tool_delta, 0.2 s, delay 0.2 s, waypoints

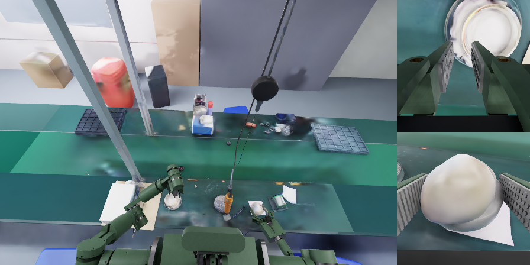R 378 1184 388, -23 43 87, 97 0 25, 73. L -125 1174 460, -1 100 0, -100 -1 -6, 21. Camera 1249, 1 77 64, 100 -1 0

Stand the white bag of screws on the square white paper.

R474525534497501501495 L501499499500500500502
